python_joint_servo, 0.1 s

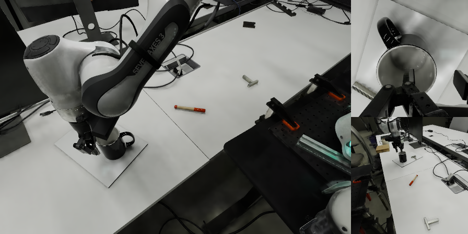R joints 17 80 48 -77 -66 128 37, 432 554 109, 0 1 -100, -71 71 0, 56. Camera 23 504 633, 55 -31 -77, -52 -85 -3
arm.servo_j([0.292, 1.389, 0.841, -1.341, -1.154, 2.229, 0.648])
arm.gripper.move(0.056)

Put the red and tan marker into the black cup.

arm.servo_j([0.211, 1.277, 0.900, -1.435, -1.071, 2.111, 0.605])
